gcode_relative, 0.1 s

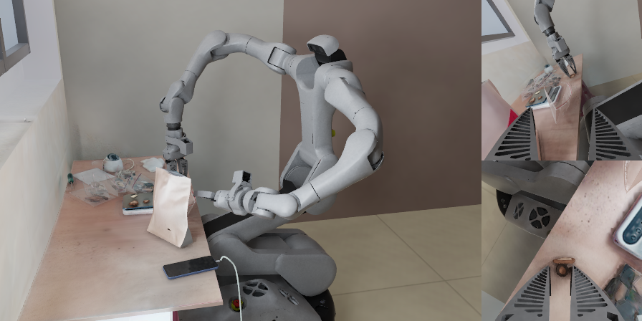R 206 -297 17, -2 5 -100, 92 38 0, 38. L 196 106 118, 22 -92 -32, -89 -5 -46, 103. Base. Camera 664 1619 834, -34 -88 -34, -93 36 0

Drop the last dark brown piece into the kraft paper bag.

T1 G91 G1 X1.1 Y-0.3 Z-0.5 A-0.1 B-0.4 C-0.4 S33.1
T2 G91 G1 X0.0 Y0.0 Z0.0 A0.0 B0.0 C0.0 S104.1
